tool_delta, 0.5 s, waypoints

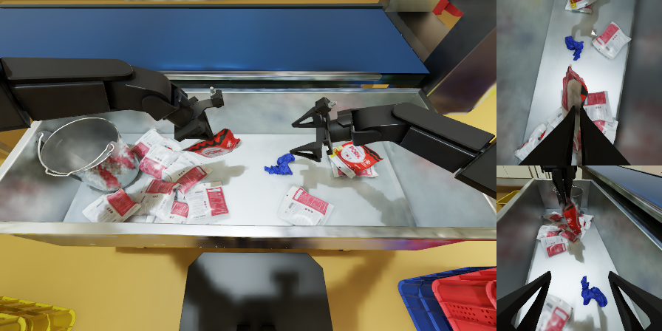R 127 411 323, -86 48 17, 17 -4 98, 89. L -108 400 320, 45 89 8, 18 0 -98, 7. Base. Camera 682, -1 87 50, 100 1 0

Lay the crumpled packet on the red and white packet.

R514498525511513498502 L520500507491508510493 B500500500
